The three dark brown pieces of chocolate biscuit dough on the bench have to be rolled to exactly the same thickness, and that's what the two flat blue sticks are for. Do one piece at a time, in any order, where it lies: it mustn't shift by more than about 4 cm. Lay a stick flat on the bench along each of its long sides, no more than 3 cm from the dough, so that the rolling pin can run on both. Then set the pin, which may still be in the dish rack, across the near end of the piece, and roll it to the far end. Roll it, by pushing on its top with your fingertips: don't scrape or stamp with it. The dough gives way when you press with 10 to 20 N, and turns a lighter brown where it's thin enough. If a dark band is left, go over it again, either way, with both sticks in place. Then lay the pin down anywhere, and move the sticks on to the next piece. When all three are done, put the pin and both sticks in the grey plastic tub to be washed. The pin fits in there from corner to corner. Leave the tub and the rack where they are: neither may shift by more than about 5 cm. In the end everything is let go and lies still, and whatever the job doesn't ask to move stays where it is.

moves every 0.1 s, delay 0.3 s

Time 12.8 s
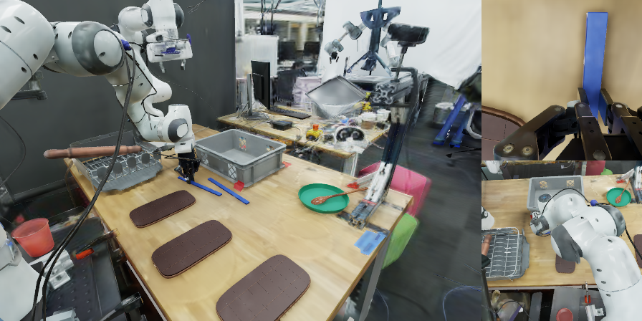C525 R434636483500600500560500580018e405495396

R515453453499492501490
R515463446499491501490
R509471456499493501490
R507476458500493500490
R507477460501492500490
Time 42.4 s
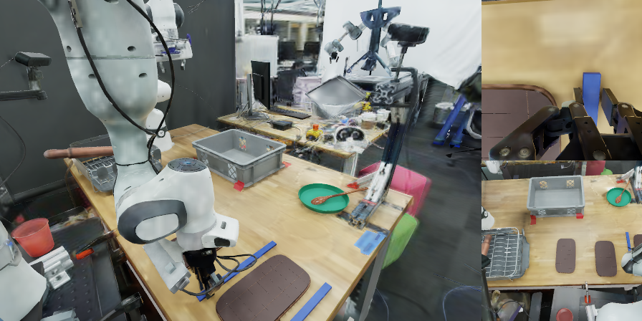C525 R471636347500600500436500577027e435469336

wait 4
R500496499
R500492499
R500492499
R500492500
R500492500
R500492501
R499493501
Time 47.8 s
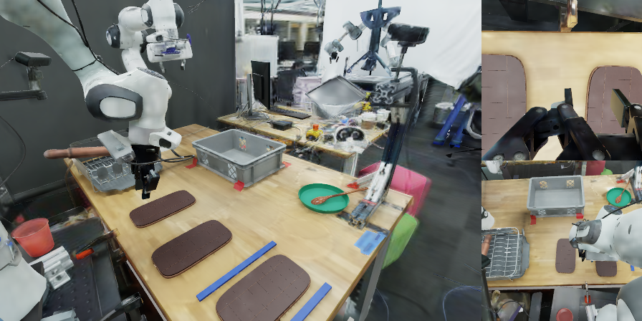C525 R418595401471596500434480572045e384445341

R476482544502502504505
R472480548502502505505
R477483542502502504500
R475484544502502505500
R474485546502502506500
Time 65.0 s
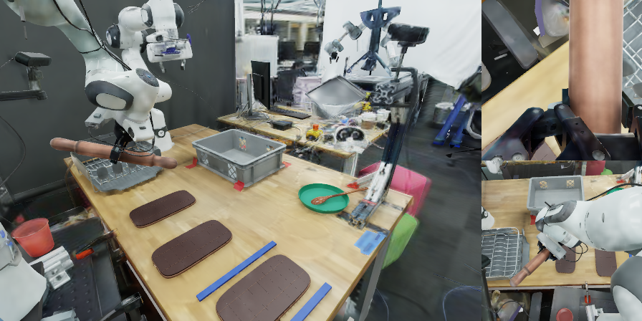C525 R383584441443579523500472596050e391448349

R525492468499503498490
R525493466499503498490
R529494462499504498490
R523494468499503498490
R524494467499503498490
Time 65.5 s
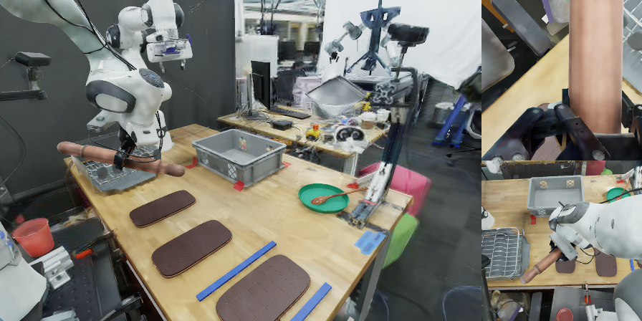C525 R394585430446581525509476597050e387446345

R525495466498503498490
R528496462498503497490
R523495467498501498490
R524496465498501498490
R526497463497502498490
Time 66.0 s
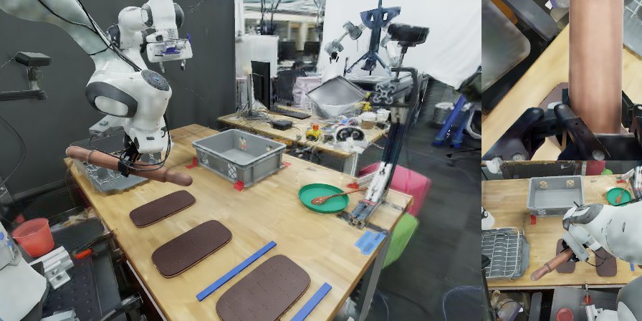C525 R403587421450582527518479596050e385446342

R529499460497503497490
R523497466497501498490
R524499465497501497490
R526500464497502497490
R529501460496503497490
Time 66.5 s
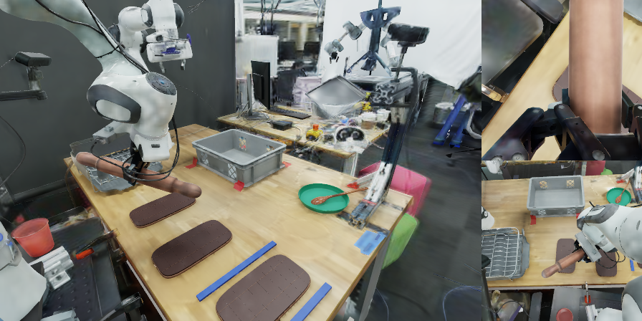C525 R414589409454584529527482595050e386445339

R524500466497502497490
R525502466497502497490
R527504465496502497490
R530506461496503497490
R524505468496502497490
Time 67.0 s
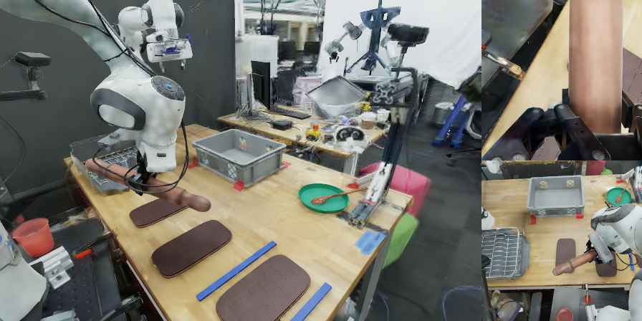C525 R423591400457585530534485593050e387445338

R525507467496503498490
R526510467496503498490
R529513463495503499490
R523512470496502500490
R525513469496503500490
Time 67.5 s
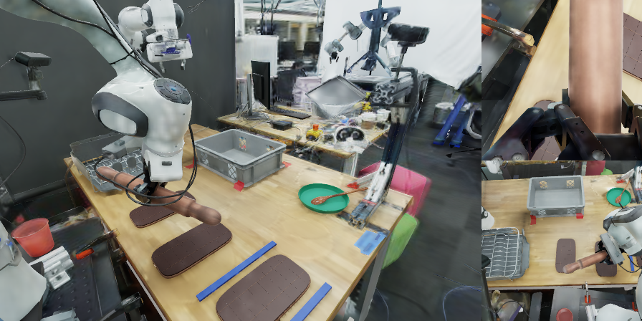C525 R433593389462588530541487590050e389445336

R528513470496503500490
R533514467496504499490
R528511474496503500490
R530512473496503500490
R531513471496504500490
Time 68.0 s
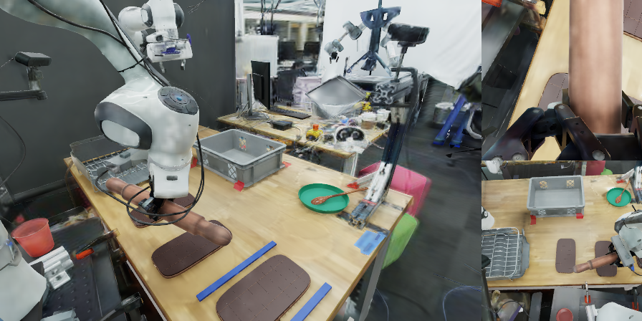C525 R441598377466590529548490587050e395446335

R535514468495505499490
R528512473496503500490
R529513471496503500490
R530514470496504500490
R534515466495505499490
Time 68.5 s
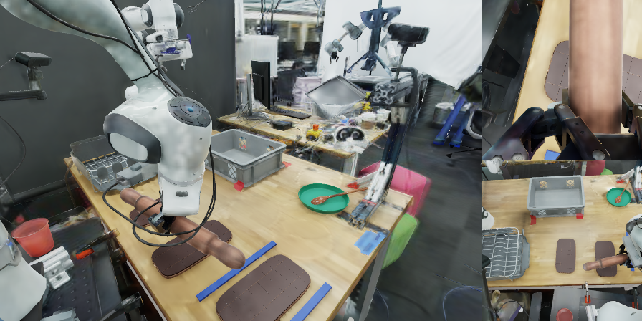C525 R452602366471591528556492582050e403448333

R528512471495503500490
R528513470495503500490
R530514469495503500490
R534515465495504500490
R528513471496503500490
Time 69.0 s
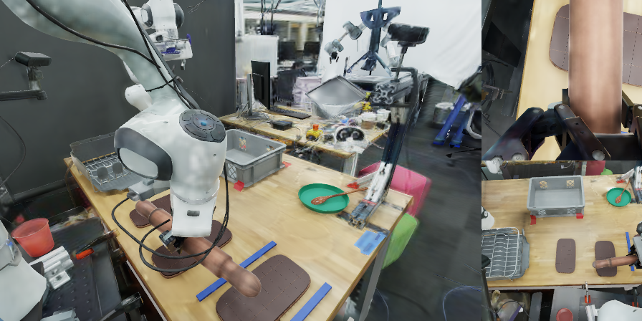C525 R461606357474593528563494578050e410450331

R529514469496503500490
R530515467495504500490
R533516463494504500490
R527513469495503500490
R527514469495503500490
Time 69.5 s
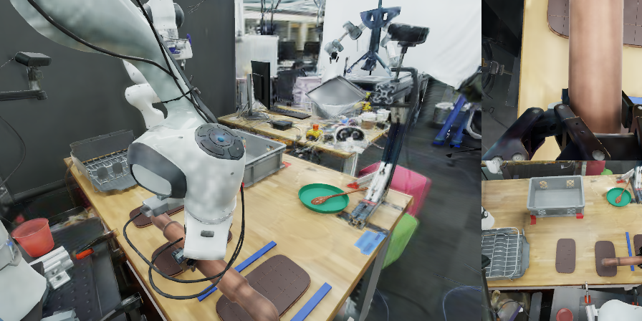C525 R471610348478594527569496572050e417454329

R525514471495502500490
R524513472495502500490
R522512474496501500490
R519510476496501500490
R514511480496500500490
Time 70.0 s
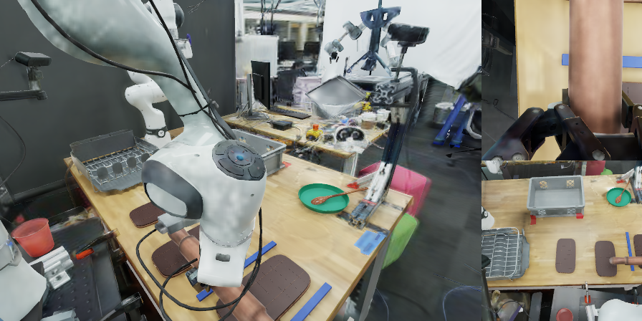C525 R481615338481595525575498566050e424458327

R510512485496499501490
R507512488497498501490
R505512490497497501490
R505511490497497501490
R505511489497497501490
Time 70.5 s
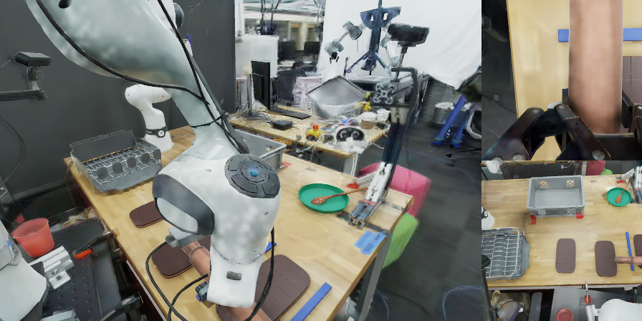C525 R485619333483596524578499563050e429462326

R505510490498497500490
R504507490498497500490
R503504491498497500490
R503502492498497500490
R503500493498497500490
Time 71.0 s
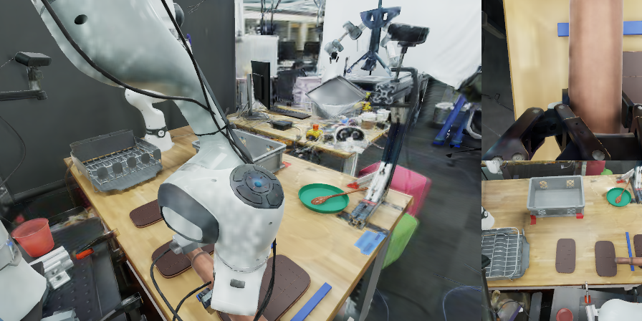C525 R486623332483596523578499562050e431464326

R503500493499497500490
R502500494499497501490
R501501495499497501490
R499501497
R498501499
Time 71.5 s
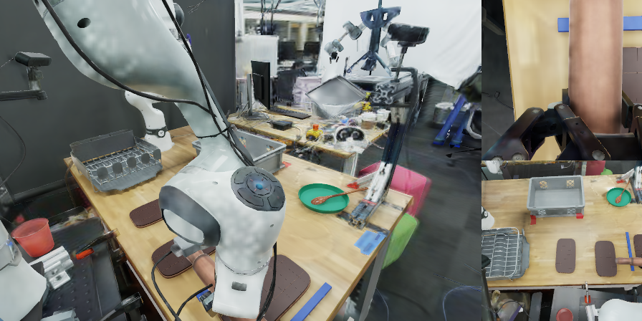C525 R487623331483596522578499563050e432464325

R498500501
R498499502
R499499502
hold
hold
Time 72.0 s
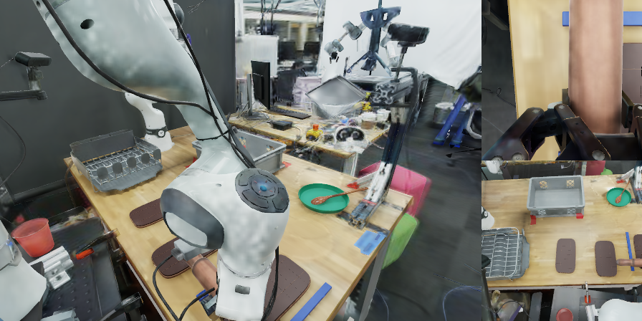C525 R487623330482596521576500564050e432465325

hold
hold
hold
hold
hold
R500504500
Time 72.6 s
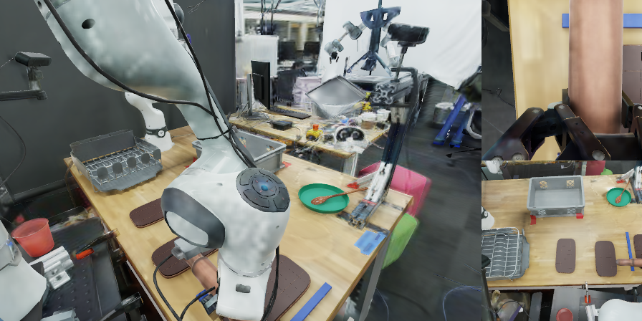C525 R487623331481596521576501565050e433465325

R500508500
R500515500
R501521500
R502522500
R504522500
R505518501
R505514502
R505510503
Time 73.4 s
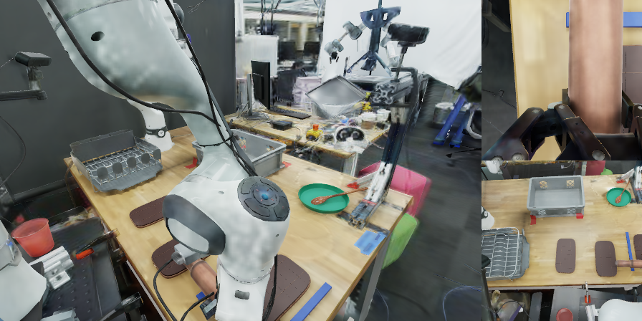C525 R485627330480596521576502565050e435467325

R505508503501501497490
R505506504501501497490
R504506504501501497490
R504505504501501497490
R504505505502501497490
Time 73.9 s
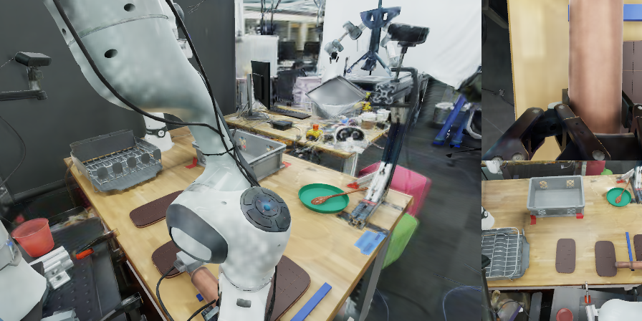C525 R486631329479596520576503565050e437470326

R504505505502501498518
R503504505502501498518
R503504504501501498518
R502503502501500498511
R499504500
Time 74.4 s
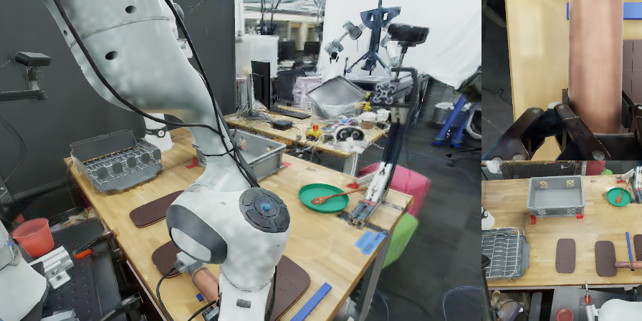C525 R486631330480596520576502565053e438470326

R497504499
R496504498
R497503499
R498501500
hold
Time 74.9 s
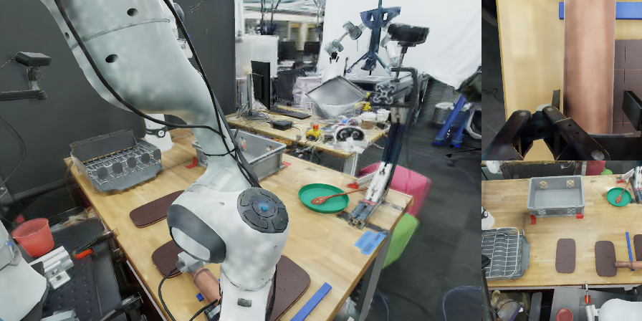C525 R487631331482596521576500565067e438470325

hold
R499485500499498499500
R499471500499495497500
R499458499498489494500
R496448498497483492500
R491456497496479490500
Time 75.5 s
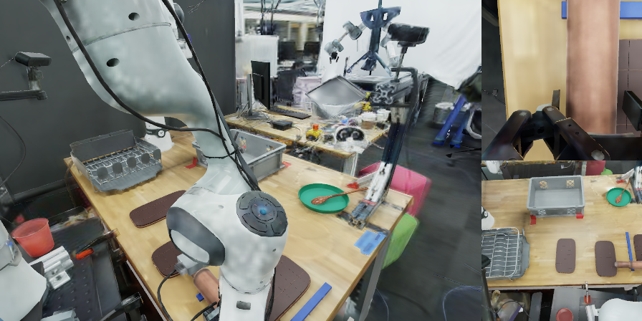C525 R488631330483596521576499565067e437469325

R488468495495476488500
R486481493494474488500
R485490494494474488500
R487494495494474488492
R489494496495473487492
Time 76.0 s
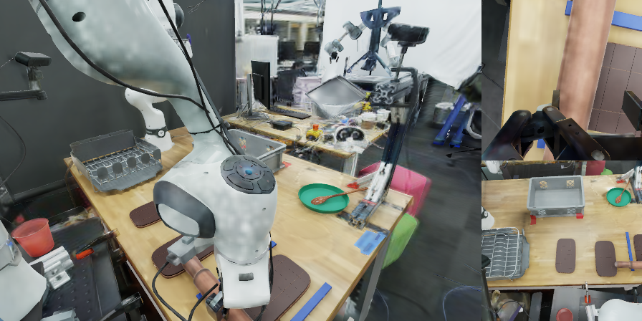C525 R489621330491598517560492579067e430463326

R490493496495473487487
R490492495496473487494
R490491495496474488488
R491491495496474488494
R492492496497476489490
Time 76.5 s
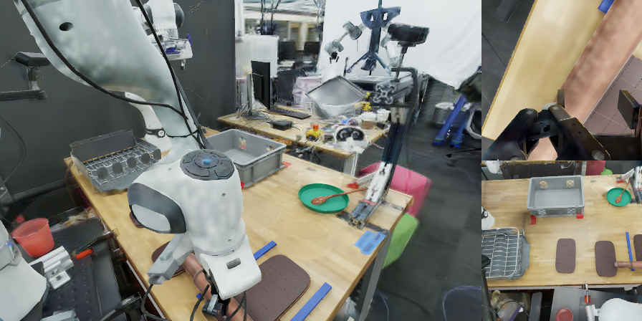C525 R487622329504599510530490595056e428461325

R492493497497478489500
R493495498498483492494
R494497499498487494500
R496499501499492497500
R498500503500495499500
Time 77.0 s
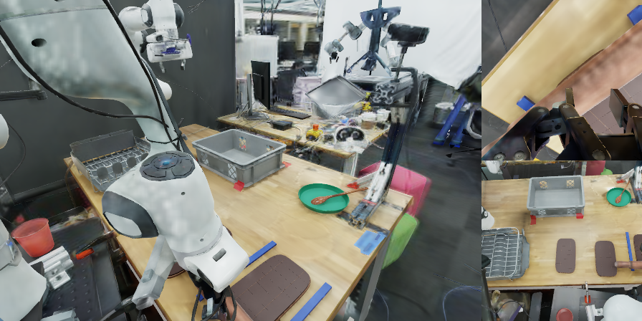C525 R485620327516598508500492600043e427460318

R499500504500496500500
R500500504500497500500
R499500503
R499501502
hold
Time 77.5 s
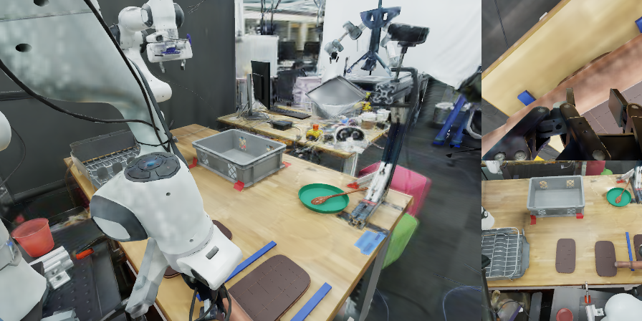C525 R484619327519598508491493599041e426460315

hold
hold
hold
hold
hold
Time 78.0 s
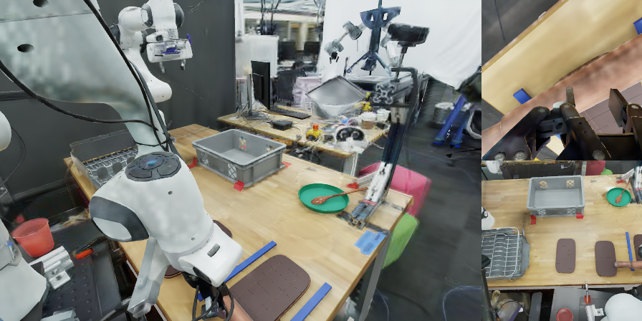C525 R484620328519598509489493599041e426460315

hold
hold
hold
hold
R499503500
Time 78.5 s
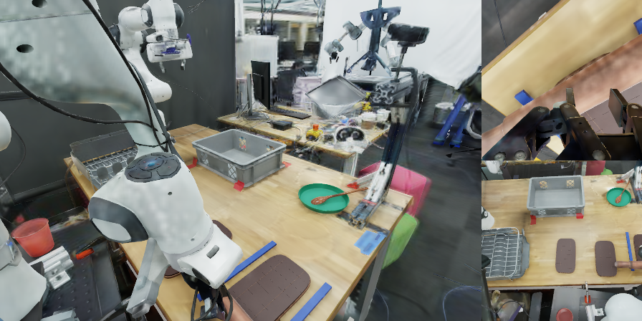C525 R484620327519598509490493599041e427461315

R498507498
R498509498
R499511499
R500510499
R501508500
R503506500
R504505500
R505505500
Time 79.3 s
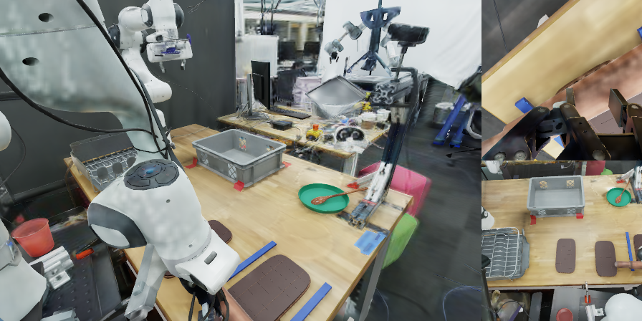C525 R482623327519598509490493599041e428462314

R506505500
R505507500
R505510500
R505513500
R505517500
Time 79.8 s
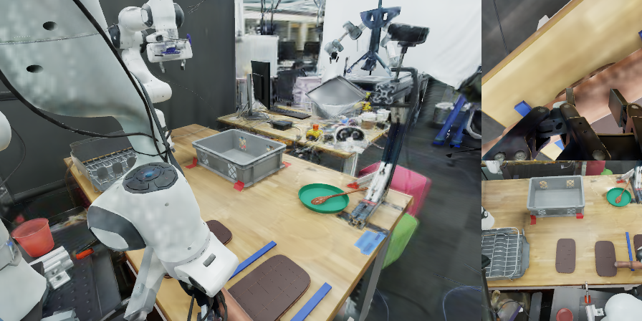C525 R482624327519598509490493599041e429463314

R505520500
R504524500
R504525500
R503526500
R502526499
R502526499
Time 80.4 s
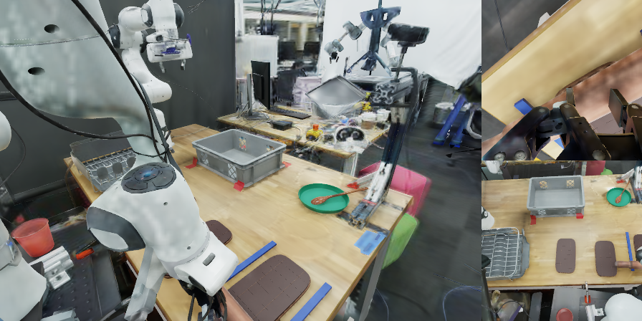C525 R483623327521598508489494599042e430464314

R507523503
R512521508
R515520510
R516520511
R515521511
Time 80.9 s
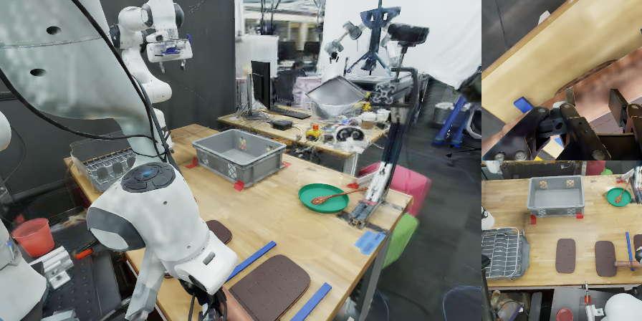C525 R483623327521597508489494599042e430464314

R513521510502501503500
R511521508502501504500
R509521507501501504500
R508521506501501505500
R508520506501502505500
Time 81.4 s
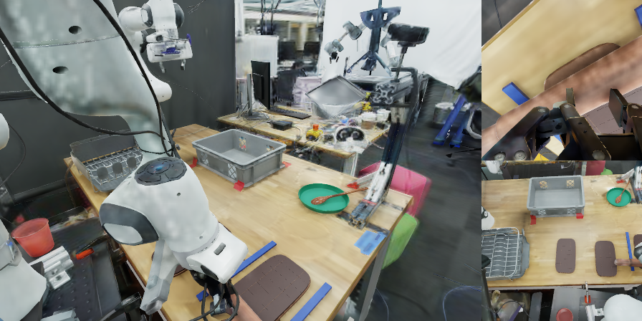C525 R489623332523597508488494599042e431464317

R510519508501502505500
R512518511501502505500
R515518514501502505500
R517518516501502505500
R516518516501502505500
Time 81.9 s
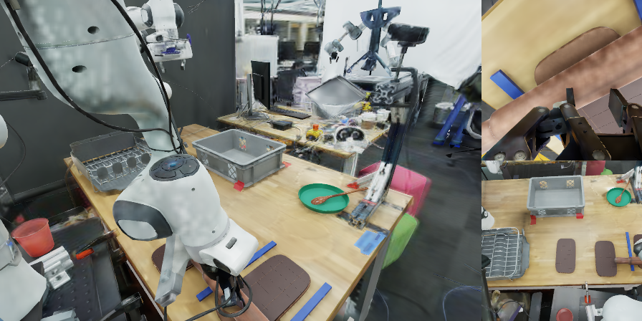C525 R493623334524597509488494599042e433465320

R515519515501501505500
R513518513501501505500
R510516511501501504500
R505509507501502504500
R500502504501502504500
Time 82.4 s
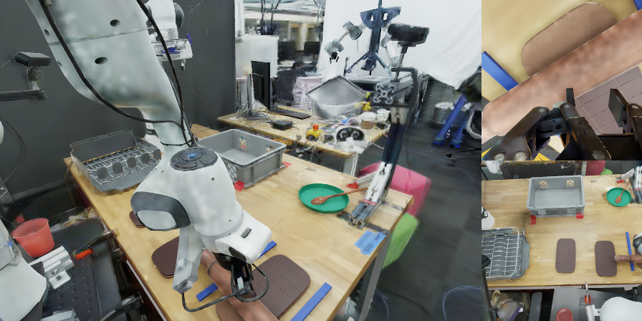C525 R499622340523597508488495599042e433466325

R498494502501502504500
R497486501501502504500
R497486501501502504500
R498486502501502503500
R500487504
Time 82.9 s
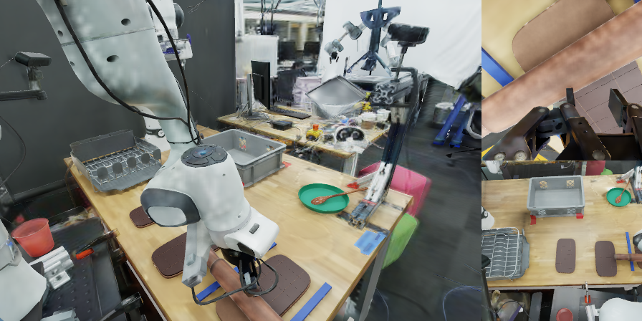C525 R501622341521597508488494599042e434466327

R500489504
R499491504
R499491504
R500491503
R501493502
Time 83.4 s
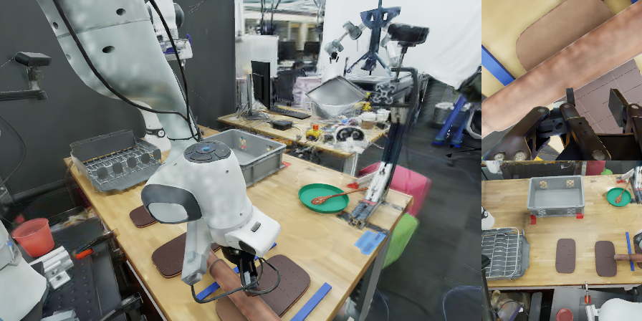C525 R500621340520598508489494599041e432464328

R500496500
hold
R499502498
R498503498
R499503499
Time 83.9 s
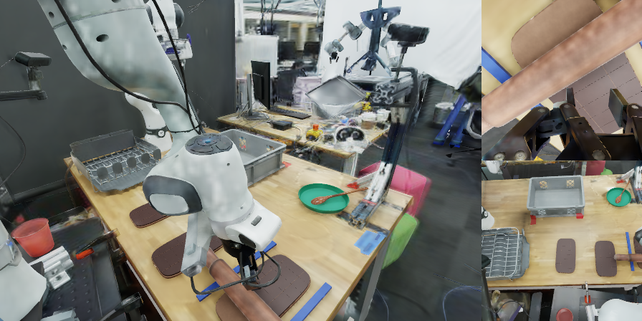C525 R501618342519598509491493599041e430463329

R499503499
R499503500
R499503500
R500502500
R501502500
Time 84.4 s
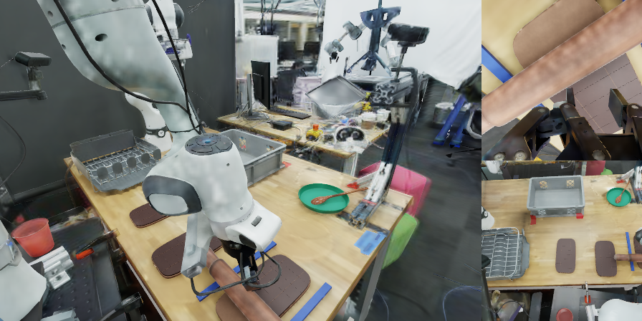C525 R501618341519598509490493599041e430463329

R501502500
R501502500
R490503490
R479505481
R476505478
R476507479
R479509483
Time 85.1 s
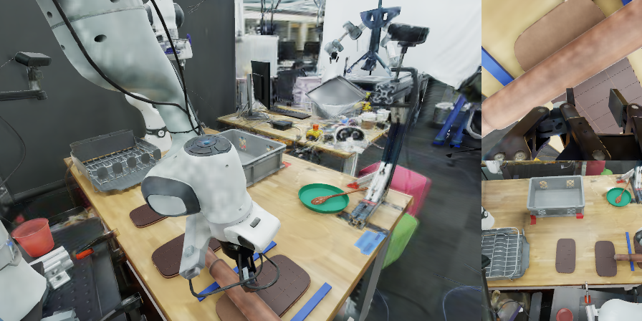C525 R498619340518598508490493599041e430463327

R487509491
R493509498
R499508502
R502506505
R503505505
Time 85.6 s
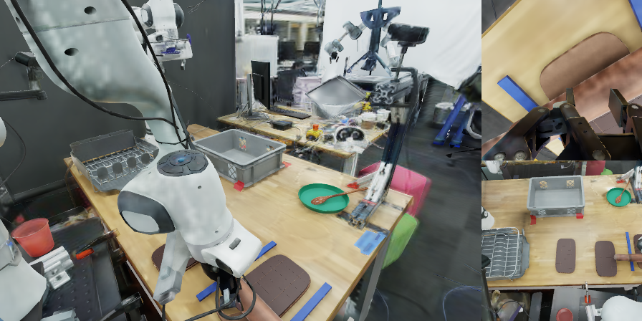C525 R490622332518598508491494599041e431463322

R504504504
R505505504
R505505503
R505506504
R505509504
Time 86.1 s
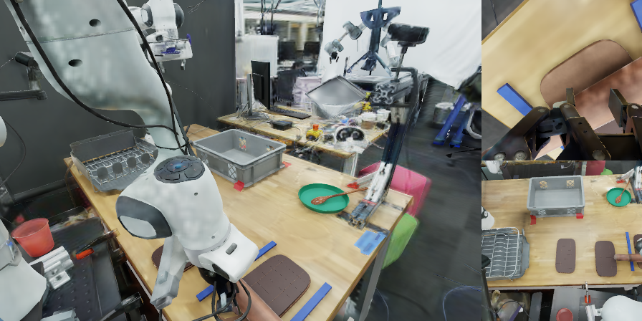C525 R489624332518598508491494599041e432465321

R505512503
R504516503
R509518508
R515519513
R519518518
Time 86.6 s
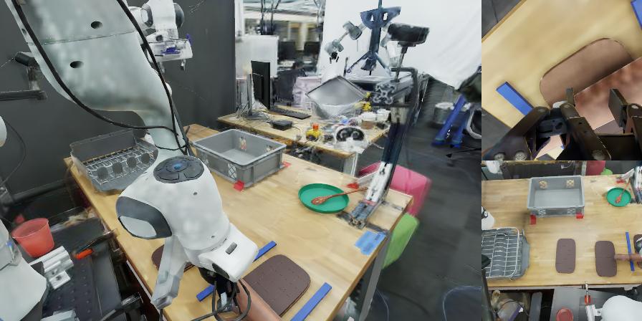C525 R490624332519598507490494599042e432465321

R523517521
R521518519
R515519516
R512520513502502503500
R511520513502502503500
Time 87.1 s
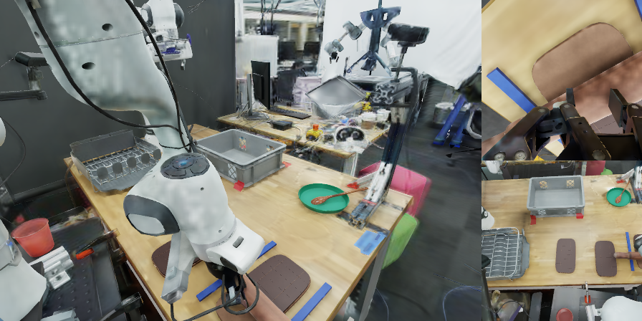C525 R495623336522597508488495599042e433466323

R511520512502502503500
R511520512501503503500
R510520512501503503500
R510520512501503503500
R512520514501503504500
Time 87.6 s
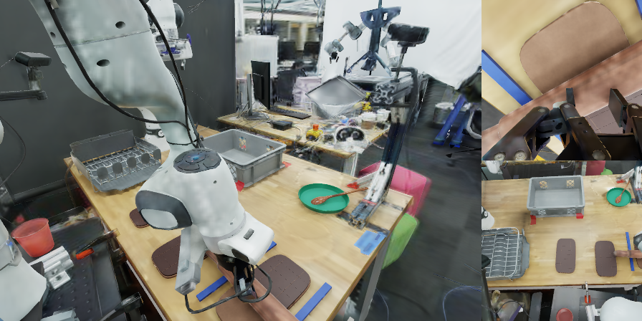C525 R499623339522597509487494599042e434466325

R513519515501502504500
R515518516501502504500
R516517517501502504500
R515517517501503504500
R514518516501503504500
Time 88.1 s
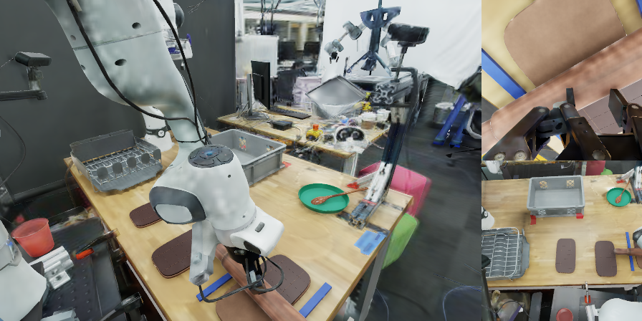C525 R504623343523597509487494599042e435468329

R513516515501503503500
R512515514501503503500
R508509511501503503500
R504502508501502503500
R501494506501502503500
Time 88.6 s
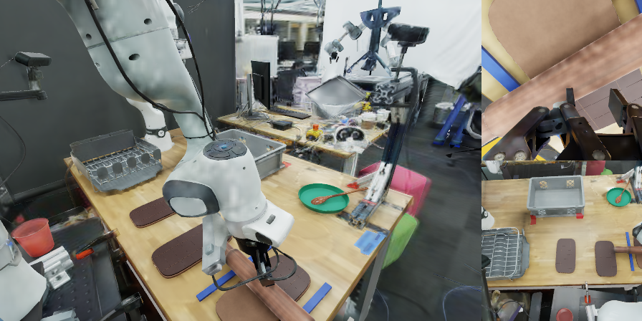C525 R509622348522597509487494599042e436468333

R501486505501503503500
R500486505501503502500
R501486505500503502500
R501488504
R500491503
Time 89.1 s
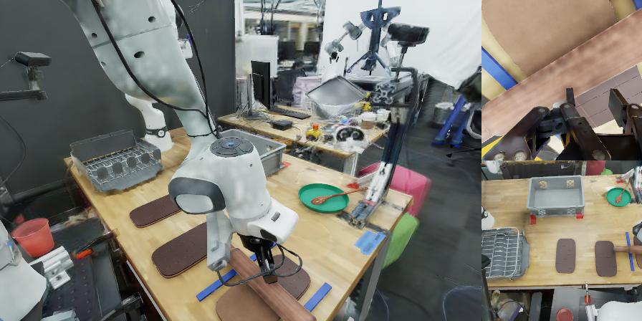C525 R510622348520597509487494599041e435469335

R501492503
R501493503
R501493502
R501494502
R501497501
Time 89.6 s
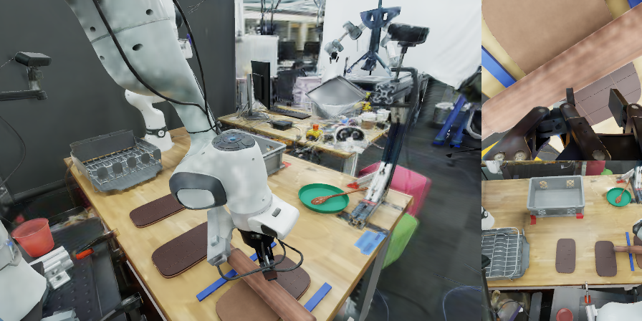C525 R510620349520598508489494599041e434467336

hold
hold
R500502499
R500502499
R500502499
